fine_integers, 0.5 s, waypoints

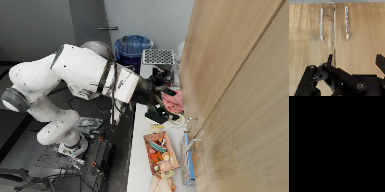R 642 -84 703, 86 6 -51, -7 100 2, 88. Camera 573 -356 1057, -8 65 -76, 99 12 0
64233,-8356,70298,-586,21023,566,8842

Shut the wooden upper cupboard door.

63048,-8818,69890,-671,20933,482,8808
